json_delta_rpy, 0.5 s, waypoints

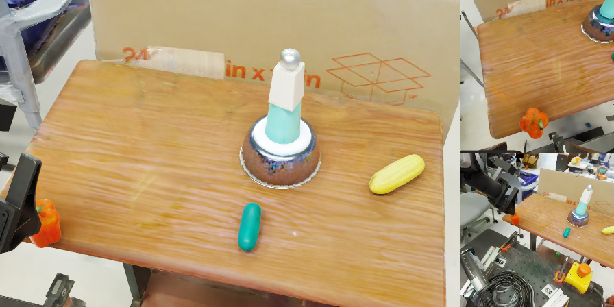R 362 193 102, 68 -16 -71, -25 -97 -2, 74. Camera 80 -147 639, 62 17 -77, 27 -96 0

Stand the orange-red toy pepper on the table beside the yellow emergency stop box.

{"arm": {"position": {"x": -0.1, "y": 3.3, "z": -15.4}, "rotation": {"roll": -0.8, "pitch": 1.0, "yaw": -0.5}}}
